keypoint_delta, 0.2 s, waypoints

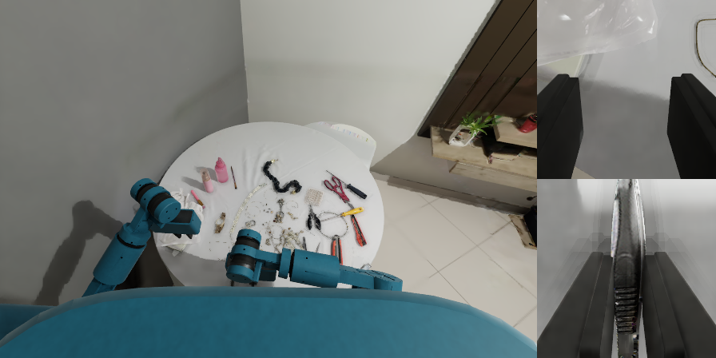R -45 794 239, -1 100 -1, 100 1 -6, 10. L -276 716 362, 1 99 14, 100 0 -5, 30. Base. Head 0 50. Camera 833, 0 76 65, 100 -1 0

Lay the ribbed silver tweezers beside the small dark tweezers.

R490520503513500501494499502 L500500500495500500504500500 B500500501 E500499
